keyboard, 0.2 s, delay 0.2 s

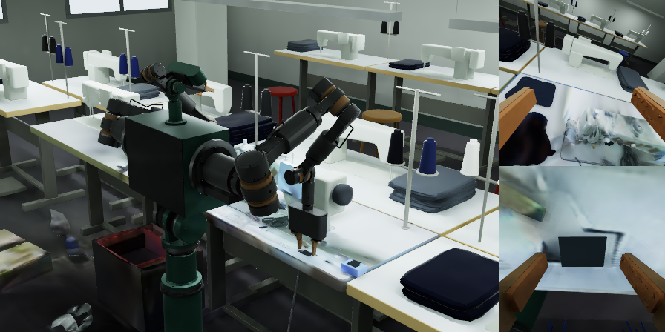R 195 961 1902, 1 100 0, 69 -1 -72, 56. L -175 531 2415, 73 34 59, 68 -30 -67, 72. Camera 982, 0 33 94, 100 0 0

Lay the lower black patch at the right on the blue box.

R> a1 f1
